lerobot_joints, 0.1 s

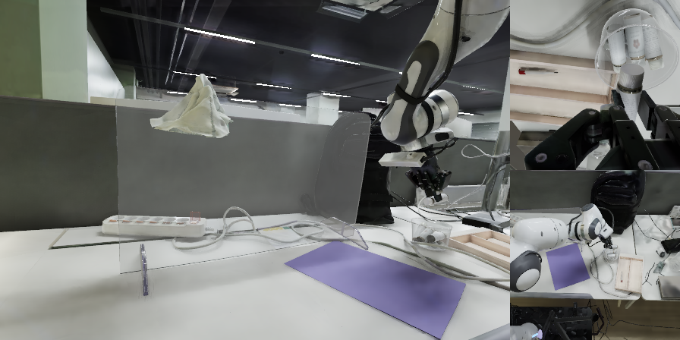R joints -26 39 -12 -93 -25 139 77, 541 -496 165, -12 -42 -90, 99 -11 -8, 22. Camera 47 317 297, 92 -39 -10, -38 -92 5
{"j1.pos": -26.5, "j2.pos": 38.9, "j3.pos": -12.3, "j4.pos": -93.2, "j5.pos": -24.9, "j6.pos": 138.5, "j7.pos": 77.1, "grip.pos": 25}

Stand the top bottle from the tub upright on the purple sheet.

{"j1.pos": -26.2, "j2.pos": 37.1, "j3.pos": -12.4, "j4.pos": -95.0, "j5.pos": -25.1, "j6.pos": 137.4, "j7.pos": 75.6, "grip.pos": 0}
